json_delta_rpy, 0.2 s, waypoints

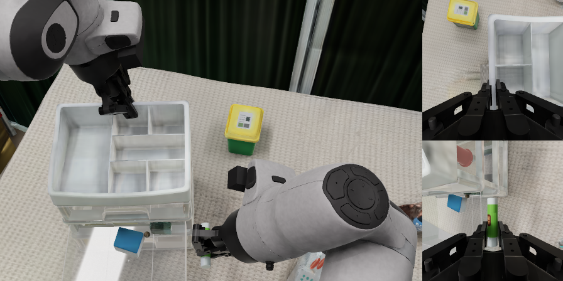R 291 65 151, 7 48 -87, 21 -86 -46, 14. L 466 244 237, 7 -24 -97, -97 -25 -1, 5. Camera 10 -2 869, 55 13 -82, 22 -97 0

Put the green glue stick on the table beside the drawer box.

{"right": {"position": {"x": 0.7, "y": 0.0, "z": -34.8}, "rotation": {"roll": 0.4, "pitch": 0.0, "yaw": 0.5}, "grip": 0.00}, "left": {"position": {"x": -1.7, "y": -0.9, "z": -0.9}, "rotation": {"roll": -0.1, "pitch": 0.2, "yaw": 0.0}, "grip": 0.00}}
